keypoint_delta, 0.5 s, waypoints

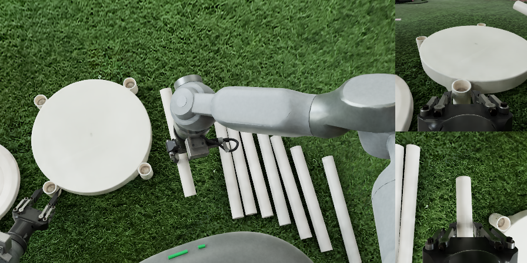R -38 1161 304, -11 99 -11, -96 -13 -25, 28. L -380 1219 240, 25 54 80, 95 0 -30, 35. Camera 1248, 0 95 31, 100 0 0

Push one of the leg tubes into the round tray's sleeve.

R478480447397480554458482555 L577494496480498506548499487
